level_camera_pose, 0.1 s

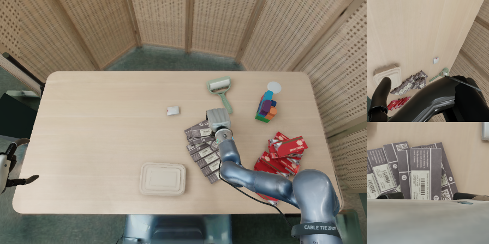R 111 807 284, -34 94 -6, -16 1 99, 69, tips -21 85 127, -37 141 138, -41 83 88, -49 72 68, -62 80 53. L -465 602 109, 48 72 50, -11 -51 85, 99, tips 18 66 136, 29 151 139, 31 77 82, 45 70 68, 61 81 61. Camera 897, 0 93 36, 100 0 0
R528702321466594494484501599069t500500500i500500500m500500500r500500500l500500500 L384650277548572550489449585099t500500500i500500500m500500500r500500500l500500500

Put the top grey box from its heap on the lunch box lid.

R527703321466594494484501599067
